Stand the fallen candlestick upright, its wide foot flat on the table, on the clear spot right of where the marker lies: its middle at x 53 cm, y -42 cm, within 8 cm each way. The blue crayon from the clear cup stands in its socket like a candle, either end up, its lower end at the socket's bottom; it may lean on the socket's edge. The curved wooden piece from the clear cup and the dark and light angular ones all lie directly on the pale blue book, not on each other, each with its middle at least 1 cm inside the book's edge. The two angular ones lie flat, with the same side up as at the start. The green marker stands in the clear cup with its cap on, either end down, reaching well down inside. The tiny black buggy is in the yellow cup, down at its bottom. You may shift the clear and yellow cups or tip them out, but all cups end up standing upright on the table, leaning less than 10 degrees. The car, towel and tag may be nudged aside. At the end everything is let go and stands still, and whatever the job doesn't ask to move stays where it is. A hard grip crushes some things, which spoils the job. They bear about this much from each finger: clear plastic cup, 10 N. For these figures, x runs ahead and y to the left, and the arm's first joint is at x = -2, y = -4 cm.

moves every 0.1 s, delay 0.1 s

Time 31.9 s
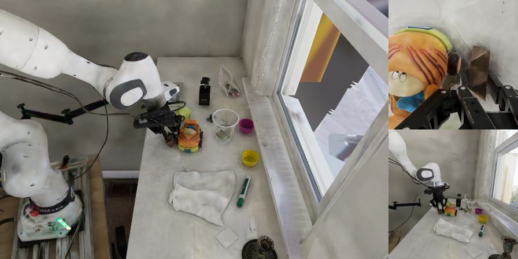C545 R479679419524597499403524506031e374561367

R498500498
R498500498
R498500498
R498500499
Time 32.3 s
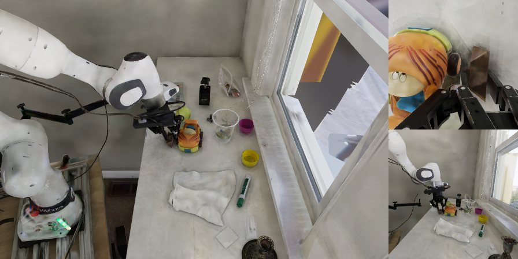C545 R479679418524597498403524506031e374561367

hold
hold
hold
hold
R499500500500499500469
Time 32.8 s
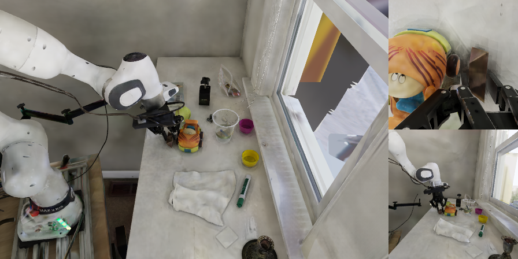C545 R479679418524597498403524506031e374561367

R499500500500499500469
R500500500500499500472
R500500500500499500477
R500500501500499500477
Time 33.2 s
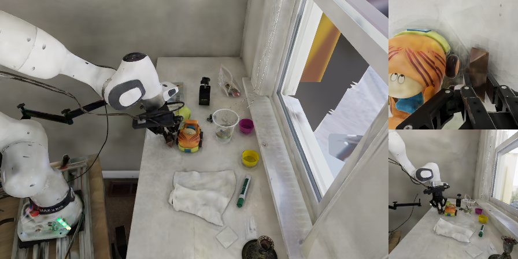C545 R478679418525597498403525506023e373561366

R500500501500499500477
R501493501
R501486501
R501471506501502501490
R501456511501504502490
R499448531504512503490
R497446551507520504490
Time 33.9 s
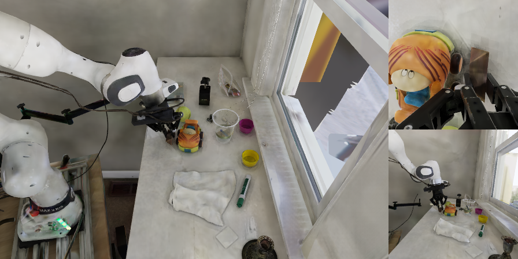C545 R479672419525597497404525509023e371561366

R493453575509529506490
R492462590510535509490
R493474601510540511490
R495484607510542512490
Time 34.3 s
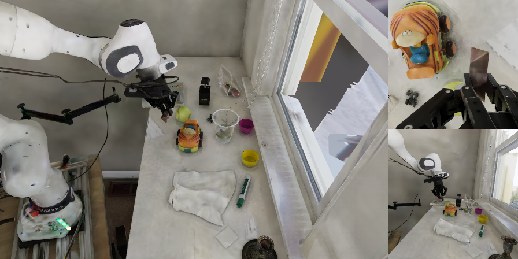C545 R475659439522598498410521539023e372561369

R497497609509544513490
R498505611509545514490
R499515608507544514490
R501522606506543514490
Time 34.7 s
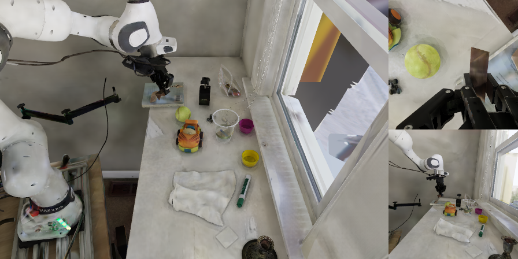C545 R470658467513599500434509575023e387562379

R503530592504538513490
R504535581502533512490
R505538558501524509490
R505540541500517507490
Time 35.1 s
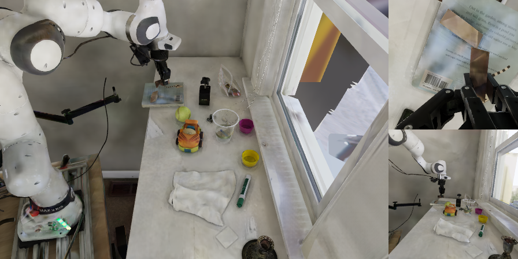C545 R469667490504600501461501592023e404567389

R504534525499510505490
R505527516499506503490
R505515513500504501490
R505507511
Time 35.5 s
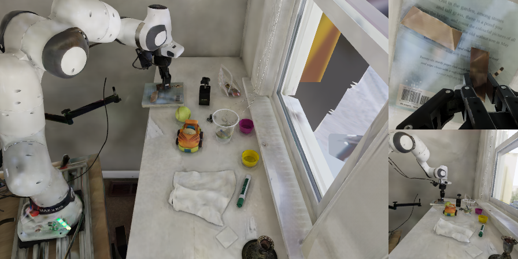C545 R468676494500600499468501595022e412571394

R504504510501502500479
R504504509501502500479
R504504509501502500479
R503504508
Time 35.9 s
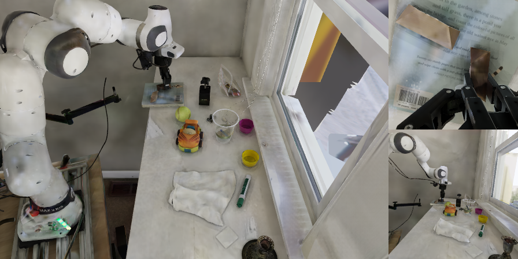C545 R469676495501600500469501595021e412572395

R503504507
R502504504
R501503502
R500504501
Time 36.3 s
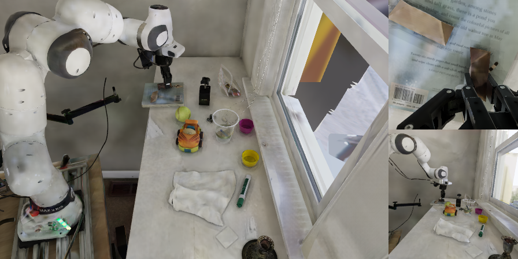C545 R470676496501600500470500595021e413573396

R499504500
R499504499
R499503499
R499503499499500501517
R499503499499500501517
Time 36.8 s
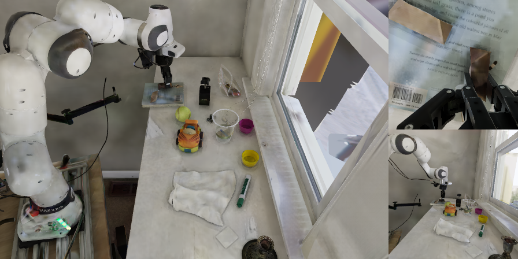C545 R470676497501600501470500595021e413573396

R499503499499500501517
R499501498500500501510
R500491498
R500484497
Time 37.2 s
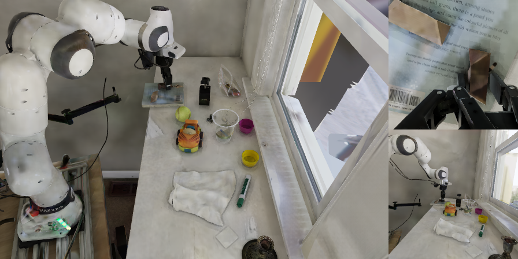C545 R470677497500600500470500595038e414573397

R502471490500497500511
R504460483499495500511
R514456463499487501509
R523456446499481501500
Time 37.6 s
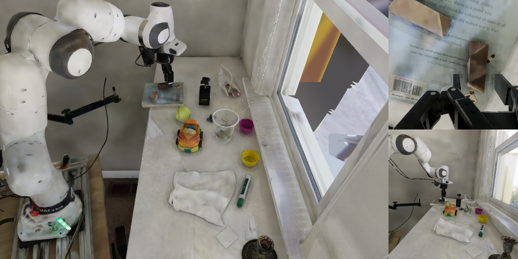C545 R473671496502600500467500594049e413572395

R536463430499475502500
R544471420500472502500
R548482417500471503500
R549489418500470503500
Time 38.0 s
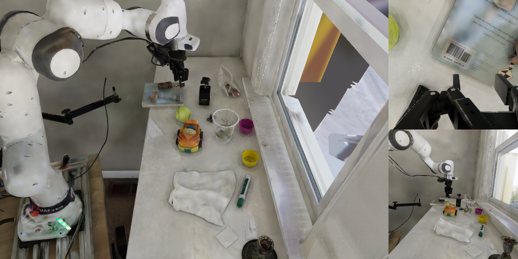C545 R490662477503600500445502583049e412570389

R549496422500471503500
R550500428500471503500
R545503440501474503500
R543507452502477503500
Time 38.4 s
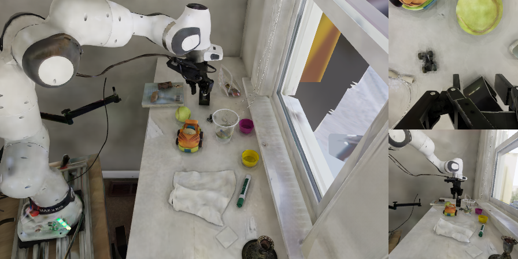C545 R509663454503600498425503566049e415570384

R532507470502483503500
R524505482502487503500
R512501494502491502500
R505496499502494502500
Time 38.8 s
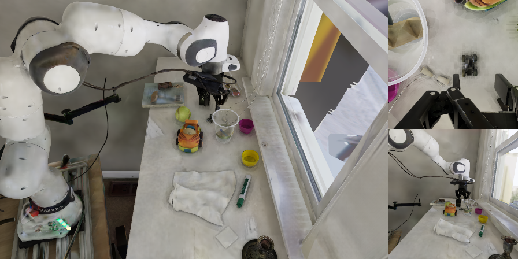C545 R519666446501600499417502556049e420572382

R500494501501496501500
R498492500501496501500
R497493499501497501500
R496493499501497501500
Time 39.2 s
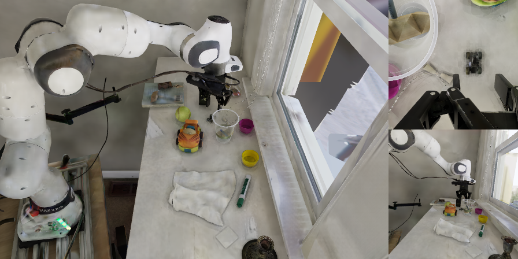C545 R520666447501600499416501555049e421573383

R496494499
R495495499
R496496499
R496497499
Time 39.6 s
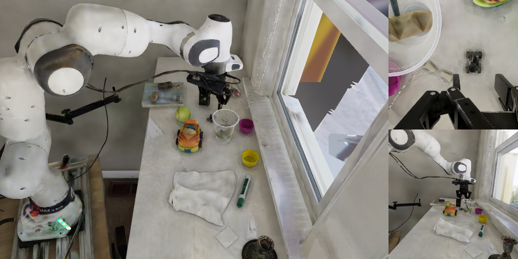C545 R520665446501600499415501553049e421572383

R497498499
R497499500
R498500500
R498501500
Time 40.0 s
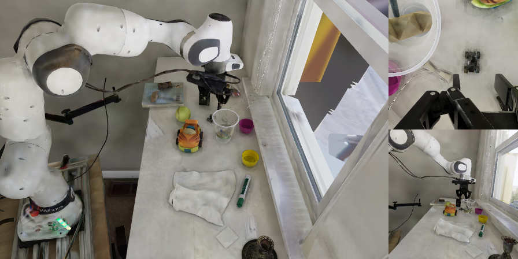C545 R519664446500600500415500553049e421572382

R498502499
R498502499
R498502499
R499501499
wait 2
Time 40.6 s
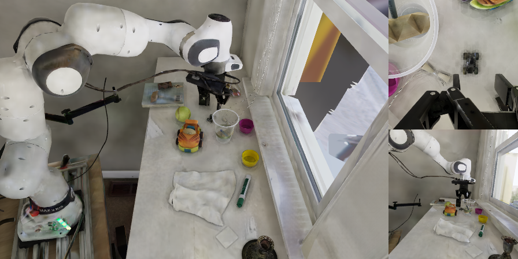C545 R519665446500600500415500553049e421572382

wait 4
R501505500
R500510500
R500524501
R500536501
R501540501
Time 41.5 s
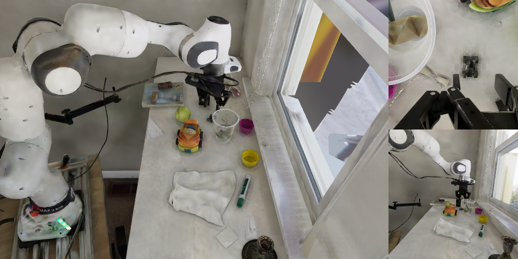C545 R518669446500600500415500553049e421572382

R503540501
R506533501
R507526501
R508516502
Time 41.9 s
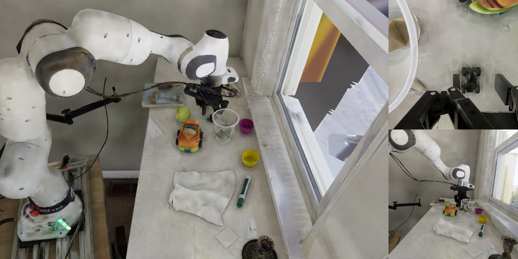C545 R516678446499600501415498553049e422573382

R508510502
R508506502
R508504501
R508504501
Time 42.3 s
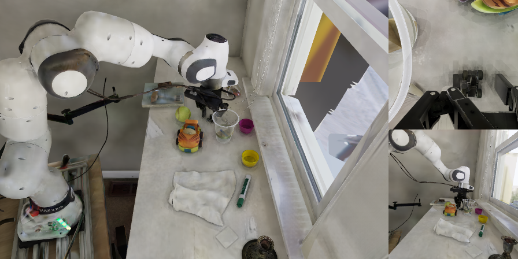C545 R517680446499600501415498553049e423574382

R507504501
R507505501
R505504501
R504503502
R503500503
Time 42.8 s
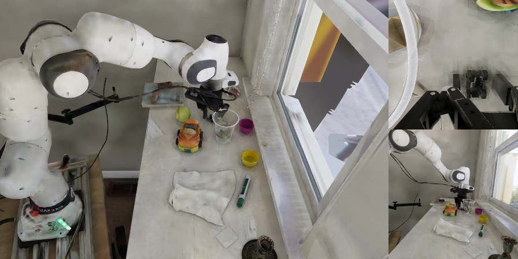C545 R518681445500600500415500553049e424574383

R502499503
R502499502
hold
hold
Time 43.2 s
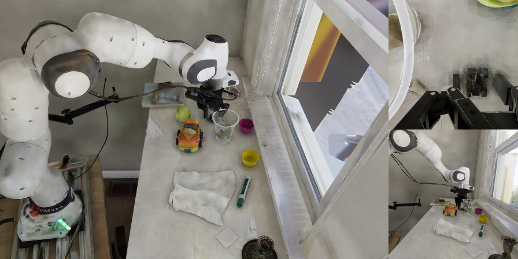C545 R518681446501600500415500553049e424574383

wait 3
R498499499
R498500499
R498500499
R498500499
R498500499
R498500499
R498500499
hold
hold
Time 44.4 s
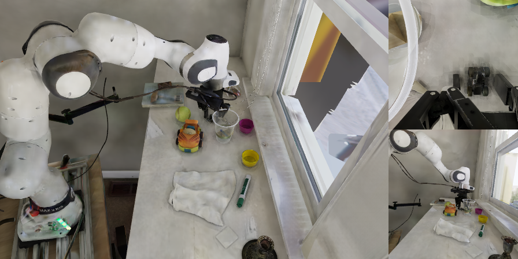C545 R519681446500600500415500553049e425575383

hold
hold
R499499500500500501460
R499499500500500501460
R499500500500500501460
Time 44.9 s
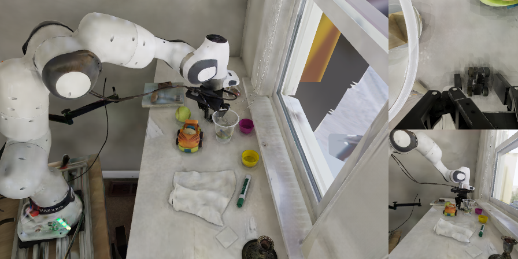C545 R519681446500600500415500553037e425575383

R499501501500500500463
R498502501500500500472
R498502501500500500476
R499495501500500500476
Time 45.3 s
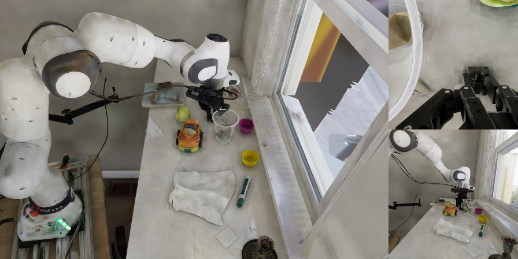C545 R519680446500600500415500553024e424574383

R499488501500500500476
R499468498500502500490
R500448495501503499490
R498430479501511497490
R495420465502518496490
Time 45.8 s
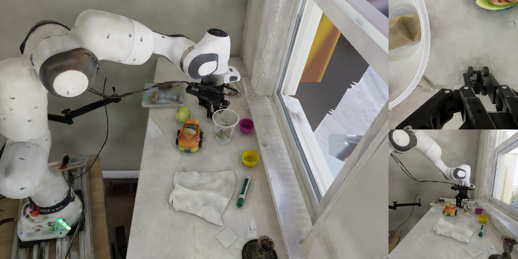C545 R519674445500600499416501554024e422573382

R500425443503527494490
R505434428503533493490
R514456417504538492490
R520474413505541492490
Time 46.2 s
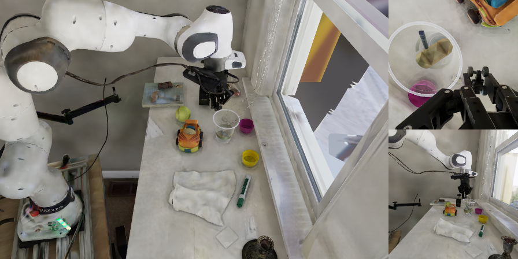C545 R523650427508600499436506576024e412567377

R529498415507541492490
R538514420508540490490
R544533431508536490490
R545549440508532492490
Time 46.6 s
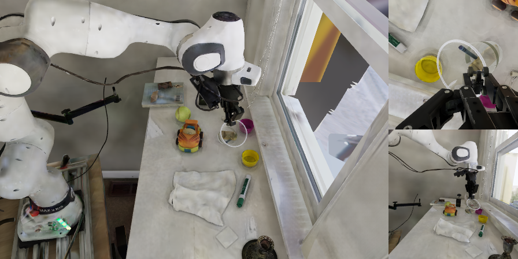C545 R534649401515599499471506596024e410566373

R543556457507524494490
R541554469506519494490
R531554479504512497490
R525548487503507498490
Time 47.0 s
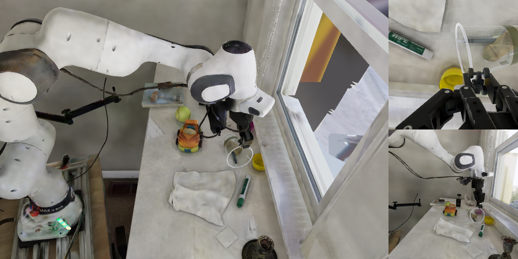C545 R545660391521598501491501600025e415568371

R500500500500500500490
R500500500
hold
hold
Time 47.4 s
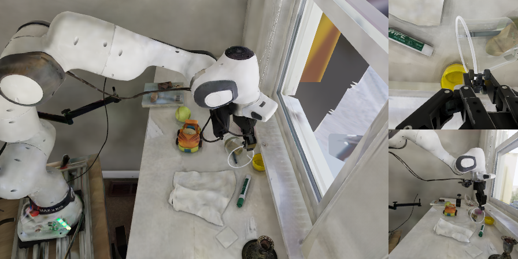C545 R546661391521598501492501600024e417569371

R499494498
R499488497
R499478488500500501490
R500468479500500502490
R500470458500500505490
R500477442501500507490
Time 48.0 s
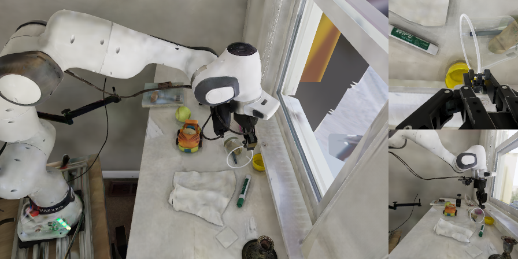C545 R545655387518598499493502600024e417568370

R501496428502500509490
R503512421503501510490
R506532423503501510490
R509545428503500510490
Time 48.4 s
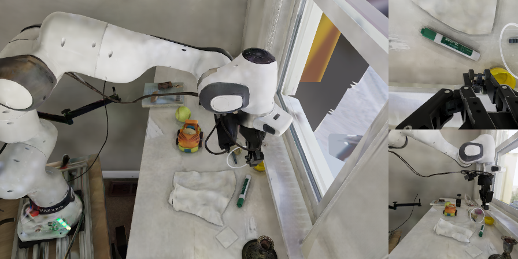C545 R544656364508600497495503600024e420570366

R510553442503500508490
R511555455503499506490
R511549473503499504490
R511542486503499501490
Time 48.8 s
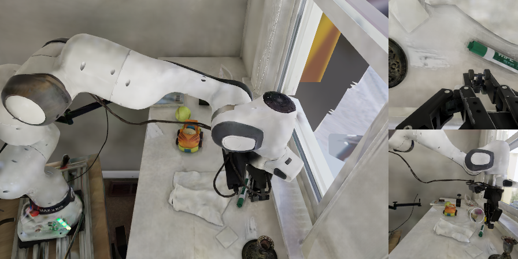C545 R544670348499600497496503600024e428575362

R513529495503499498490
R513520498503499497490
R511509499503499496490
R510503499503499496490
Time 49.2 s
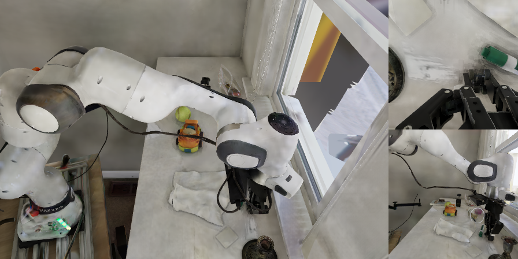C545 R544680346496600498495502600024e432579361

R510502499502499496490
R509502498502500496490
R509502498502500496490
R509502498502500496490
R506502498502499497490
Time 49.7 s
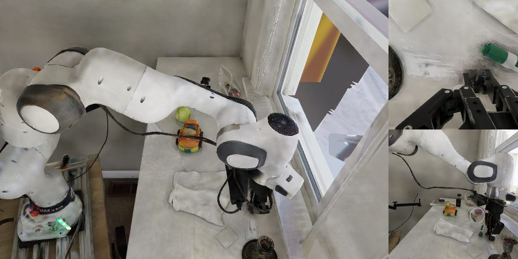C545 R546680347498600498495502600024e433579361

R504502498
R501502499
hold
hold
